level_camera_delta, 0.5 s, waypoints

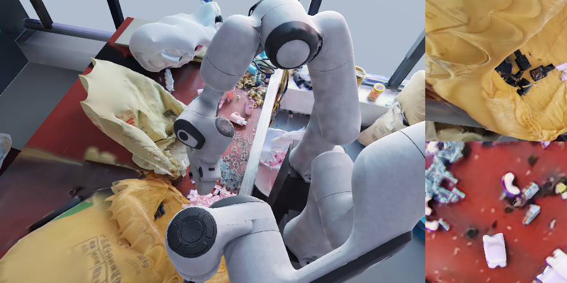R -73 954 471, -39 92 -11, 27 0 -96, 5. L -27 690 118, 0 100 1, 19 -1 98, 78. Camera 1002, 0 84 54, 100 0 0

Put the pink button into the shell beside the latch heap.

R509524502500492500521 L500500500500500500500
